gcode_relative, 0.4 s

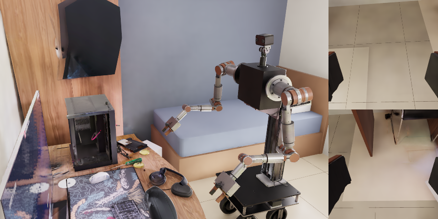R 660 -452 -63, 74 2 -67, 1 -100 -2, 72. L 650 478 -75, 72 4 -69, 1 -100 -5, 72. Base. Camera 1368 1742 988, -29 -89 -34, -95 30 0

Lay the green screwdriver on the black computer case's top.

T1 G91 G1 X-0.1 Y0.1 Z7.5
T2 G91 G1 X0.2 Y0.0 Z8.2 A0.0 B0.0 C0.0 S71.2
